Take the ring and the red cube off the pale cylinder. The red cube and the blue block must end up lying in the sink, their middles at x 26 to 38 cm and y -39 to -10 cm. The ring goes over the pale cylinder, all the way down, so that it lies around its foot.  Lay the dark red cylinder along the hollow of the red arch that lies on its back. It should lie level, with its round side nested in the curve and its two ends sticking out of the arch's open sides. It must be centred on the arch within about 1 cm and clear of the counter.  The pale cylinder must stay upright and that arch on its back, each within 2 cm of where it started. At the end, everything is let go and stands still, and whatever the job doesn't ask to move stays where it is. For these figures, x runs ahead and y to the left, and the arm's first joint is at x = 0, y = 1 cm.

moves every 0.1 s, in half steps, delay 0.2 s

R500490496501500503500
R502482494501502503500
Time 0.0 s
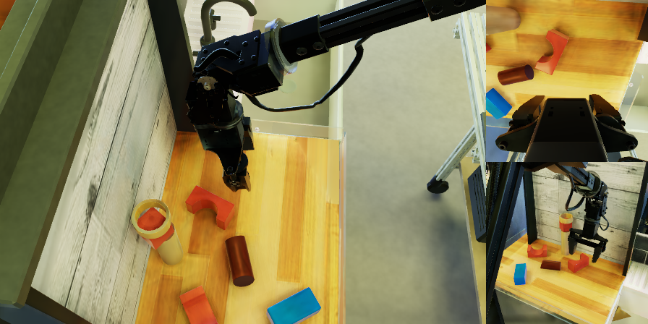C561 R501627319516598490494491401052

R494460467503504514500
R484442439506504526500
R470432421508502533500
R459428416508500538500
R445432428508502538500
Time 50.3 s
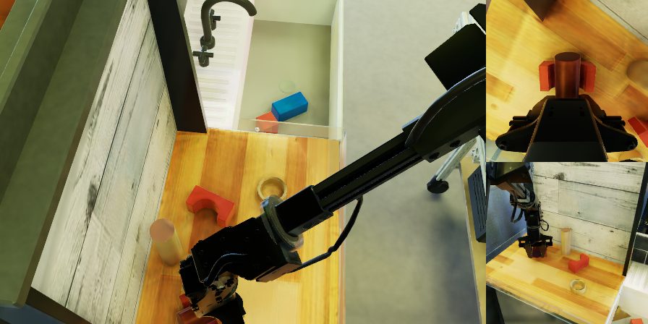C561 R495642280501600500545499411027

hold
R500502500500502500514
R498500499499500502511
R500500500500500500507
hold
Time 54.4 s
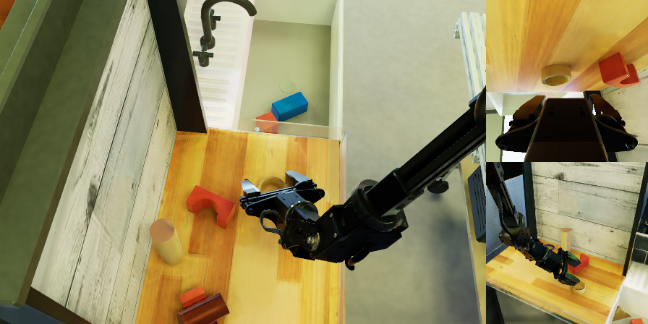C561 R509636319466562571593510536051

R507510509516476493500
R507512509516476493500
R505512509513480495500
R505516504512484496500
R506512502508492497500
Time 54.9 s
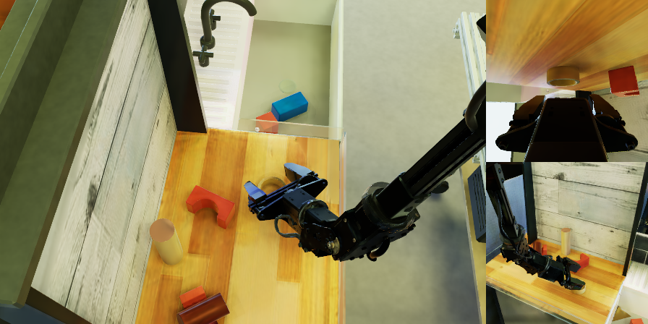C561 R509638320456556570585502553051

R506506502
hold
hold
R500506504
R500512506
R500516506500502500500
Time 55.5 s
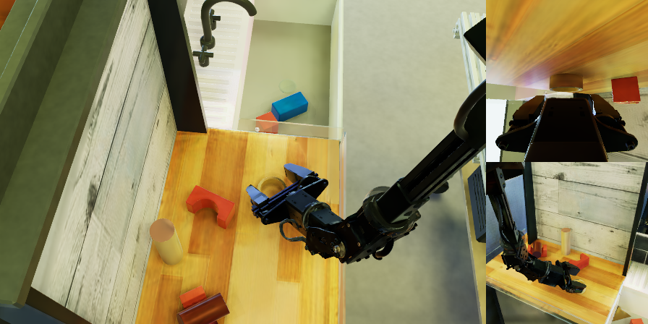C561 R509640320454554570583499555051

R499516508
R497514507
R497512507
R498506506
R498502506
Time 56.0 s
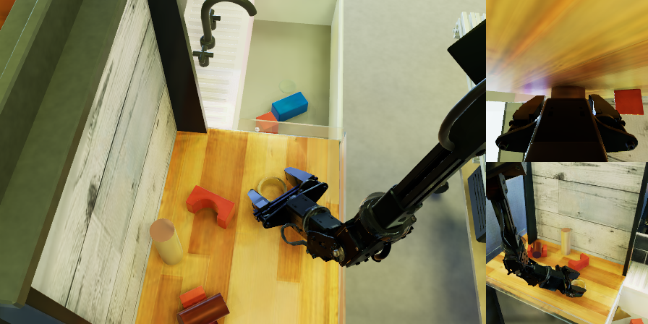C561 R510644321454554570583498556051

R497500503499502502479
R497500503499502502479
R497500503499502502488
R498500504499502502491
R498500504499502502491
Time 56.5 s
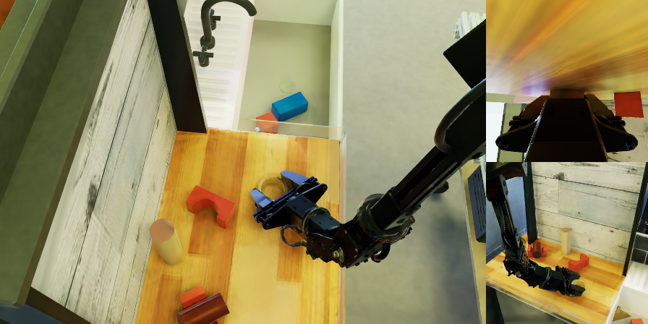C561 R510644321454554570583498556040

R498500504500502500491
hold
hold
hold
hold
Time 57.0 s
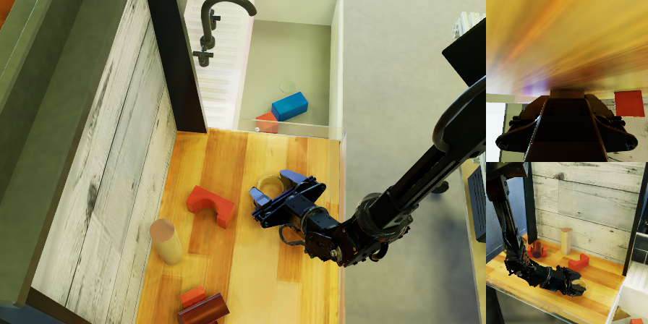C561 R510643321454554570583499556040

R496464498500494500490
R494430498499490502490
R483412489498482504490
R468408478498476506490
R449420455497468503490
R434428439496466505490
R431450437496468505490
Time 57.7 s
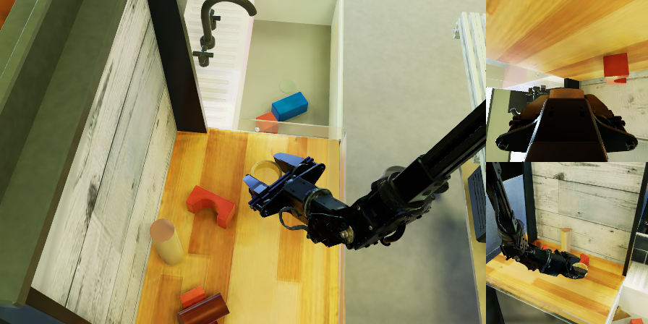C561 R505628318444554564574496567040

R435468441497470501490
R458484459500478500490
R455486462500476500490
R447486461501470498490
R450488469500476500490
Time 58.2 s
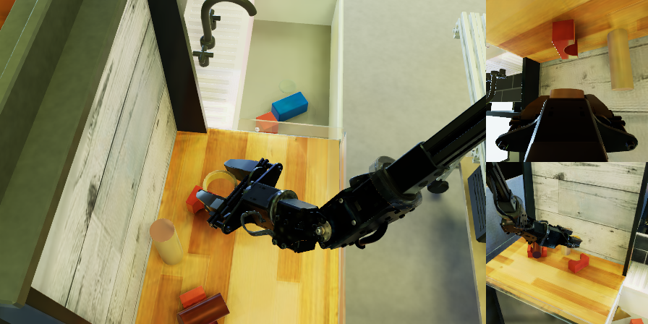C561 R490620308431553549558499581040

R461494473500476500490
R466496471501474498490
R470498477501478498490
R475498483500482500490
R481504488501484498490
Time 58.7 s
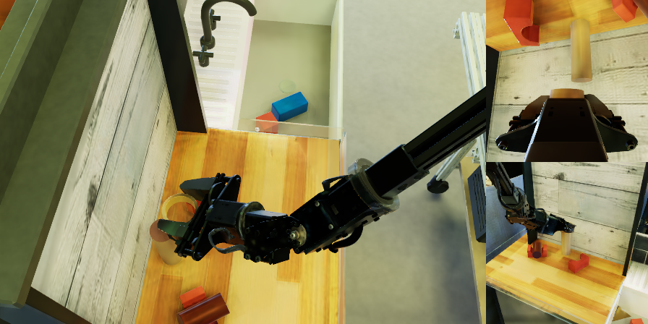C561 R479617299421553532538500593040

R487506490501486498490
R490506494503488499490
R492508499500494500490
R491510501
R492512503
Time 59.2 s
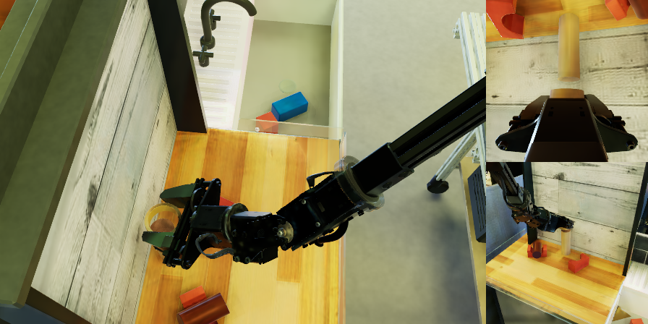C561 R476618298419553526529499596040

R492512503
R496508500
hold
hold
hold
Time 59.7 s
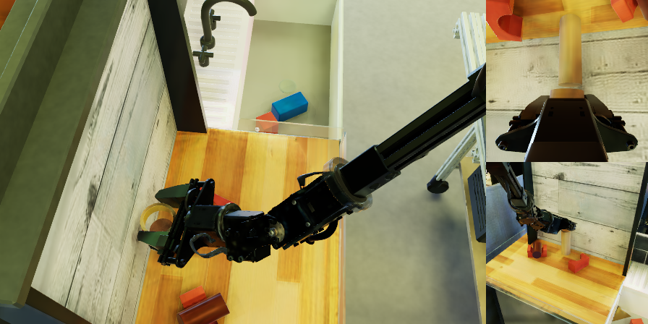C561 R475620299419553526530499595040

R500498496
R500498496
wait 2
R500500494
R503502488500498500490
R503502482
R502504484
R502502490
R503502493
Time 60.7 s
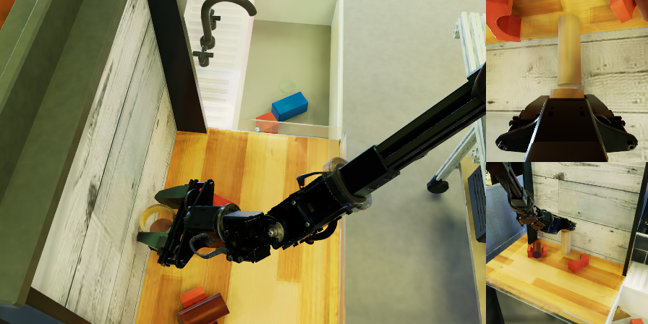C561 R475620298419553525529499596040

R503500493
R502500494
R502500494
R502500496
hold
hold
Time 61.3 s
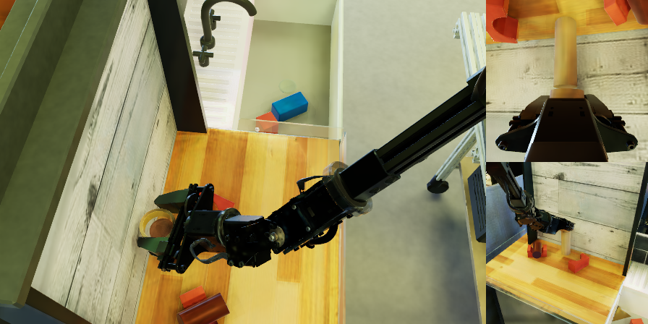C561 R475620297419553524528499596040

hold
R502504501
R503504503501502498490
R501510503
R499514502
R500518500
R502518501
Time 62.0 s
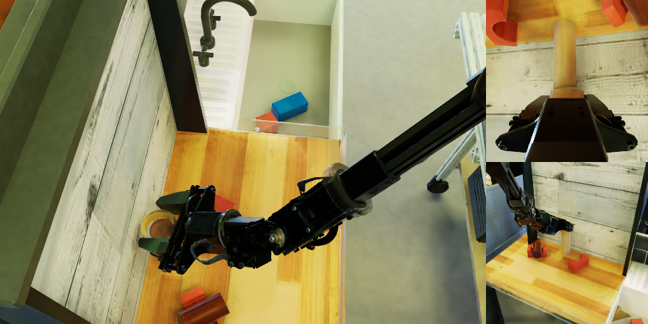C561 R475622297420554525530500596040

R501522503
R501526503
R502522501
R500516500
R500516500
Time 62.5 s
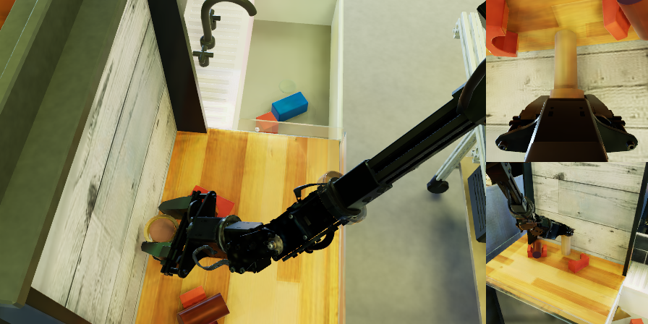C561 R476626297420555525530500595040

R500516500
R499518502
R499518502
R499516502
R497516501
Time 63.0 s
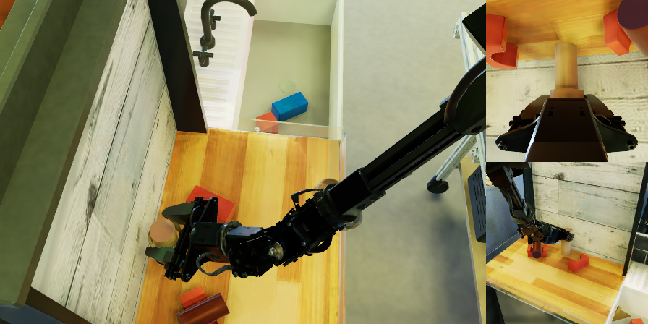C561 R476630297420555525530500595040

R497514501
R499516502
R498514499
R498514499
R497516501
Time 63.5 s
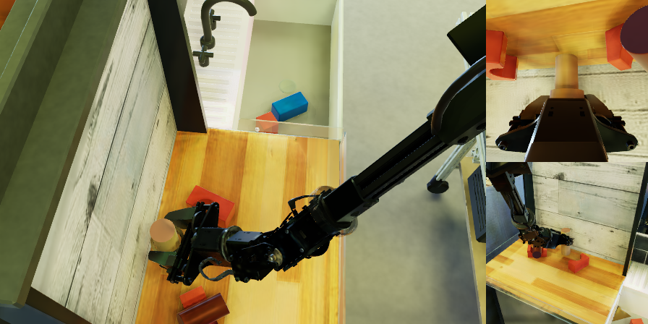C561 R476634297421555525530500595040

R497516501
R497516501
R499516502
R499516502
R497514501
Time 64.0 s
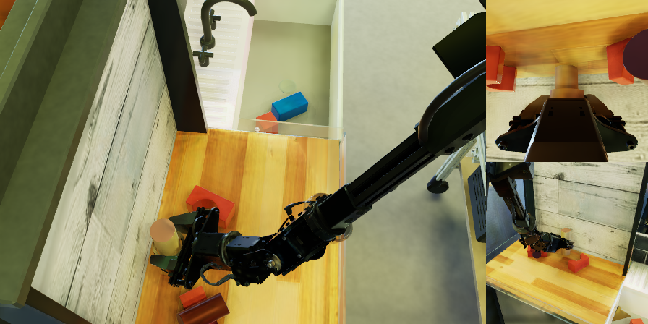C561 R476637297421555525530500595040

R498514499
R498516499
R497514501
R497510501
R498510499
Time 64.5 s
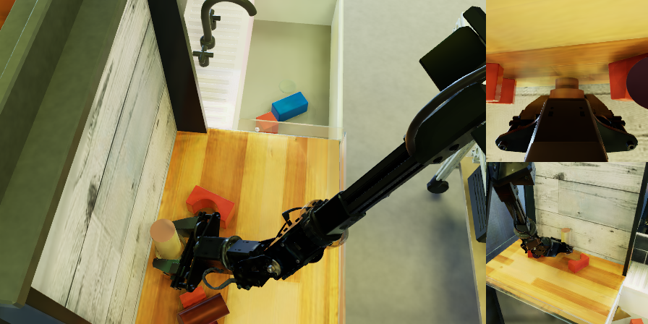C561 R476641297421555525530500595040

R497504501
hold
R498500499501498503514
R497498501501500503513
R499500502502500501509
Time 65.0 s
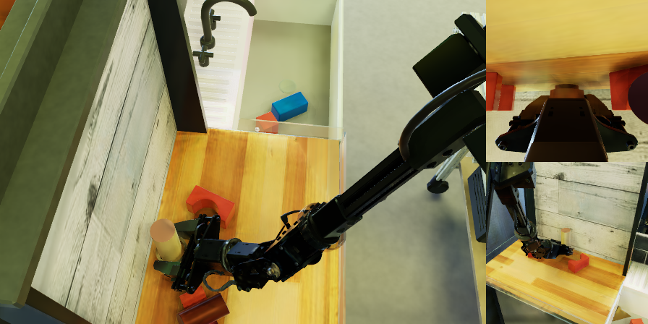C561 R476642297420555525530500595046

hold
hold
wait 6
R516466493
R532430489
R537408483
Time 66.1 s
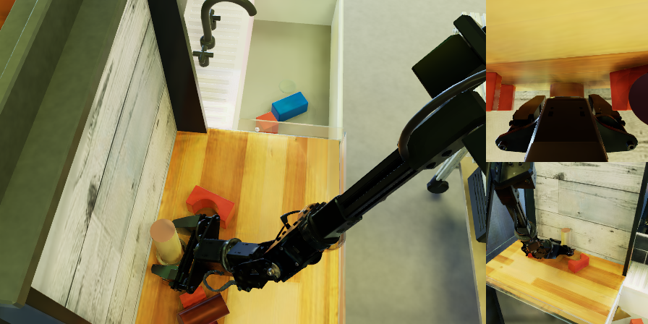C561 R478641298422556526531498595051

R533398477497498507500
R520434482498498506500
R506468490
R502488496
R502496501
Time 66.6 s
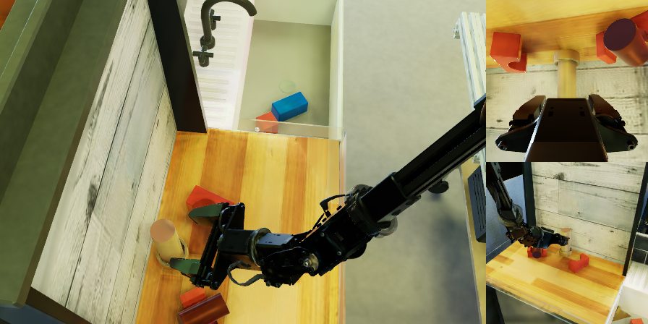C561 R484627295420554525530500595051

R500494500
R500494500
R502496501
hold
hold
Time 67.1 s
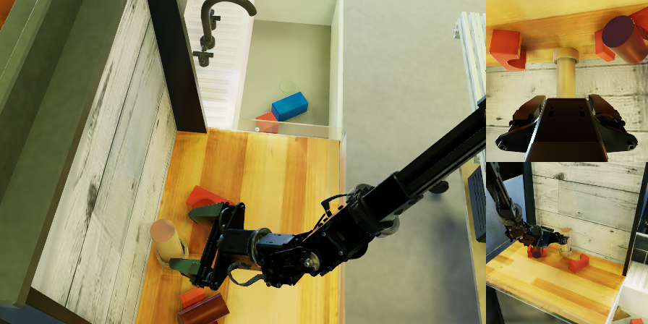C561 R484627295420554525530499595051

hold
hold
hold
hold
hold
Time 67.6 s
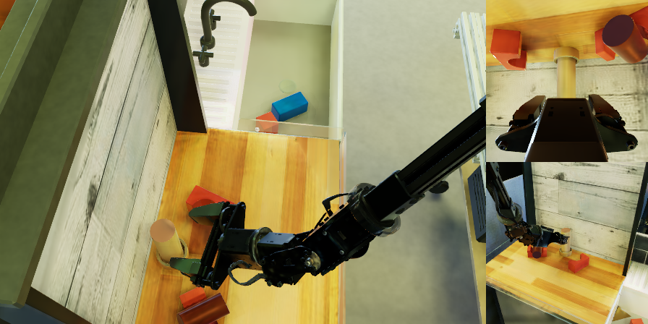C561 R484627295420554525530499595051

hold
hold
hold
hold
hold
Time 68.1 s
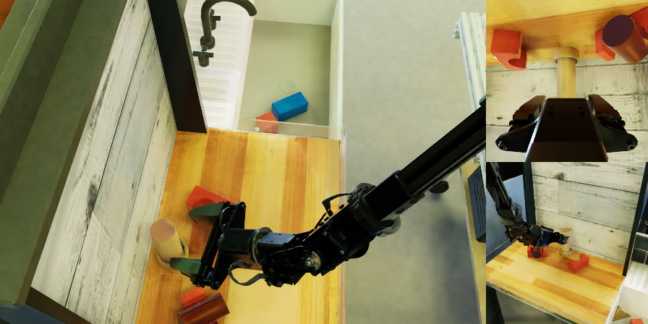C561 R484627295420554525530499595051

hold
hold
hold
hold
hold
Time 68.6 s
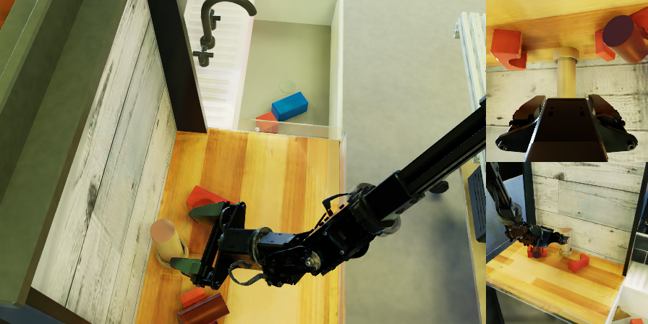C561 R484627295420554525530499595051

done
